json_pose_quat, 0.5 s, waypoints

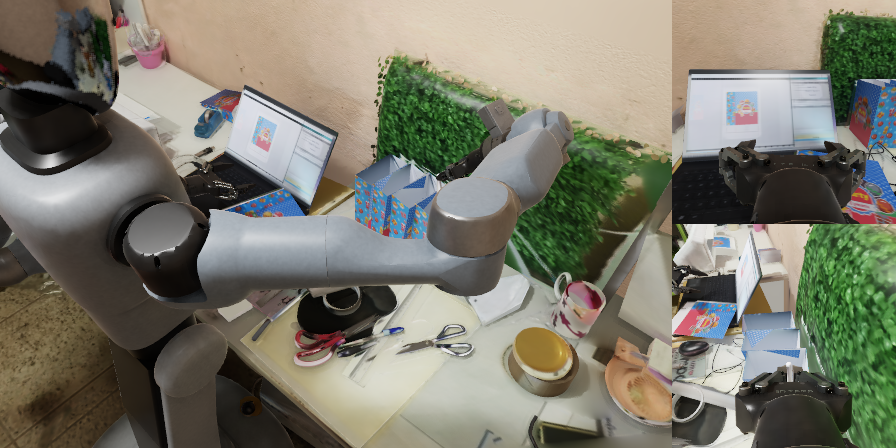R 618 -244 240, 15 63 -76, 97 -23 0, 8. L 415 202 134, 95 -15 -27, -16 -99 0, 103. Camera -171 -617 957, 53 46 -72, 65 -76 0
{"right": {"position": [0.618, -0.244, 0.240], "rotation": [0.214, -0.736, -0.581, -0.274], "gripper": 0.008}, "left": {"position": [0.415, 0.202, 0.134], "rotation": [0.050, 0.796, -0.062, 0.600], "gripper": 0.103}}

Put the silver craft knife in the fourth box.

{"right": {"position": [0.615, -0.252, 0.170], "rotation": [0.219, -0.735, -0.581, -0.273], "gripper": 0.000}}
